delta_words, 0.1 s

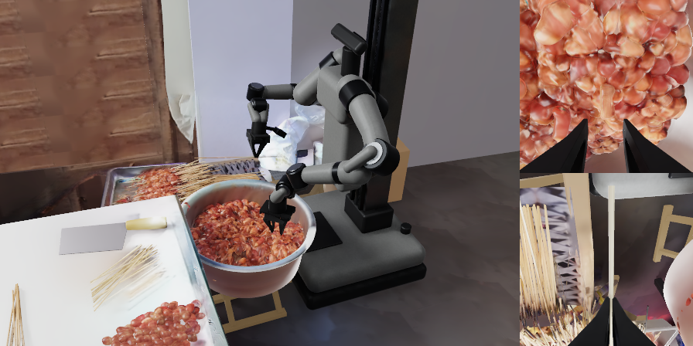R -14 1191 1863, -9 96 -25, 32 -21 -92, 2. L 57 1214 1441, 0 100 0, 92 0 -40, 29. Camera 1601, 0 56 83, 100 0 0

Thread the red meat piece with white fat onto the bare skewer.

R right 0 tipaway 0 close 2 L right 4 down 2 away 1 tipaway 0 open 1
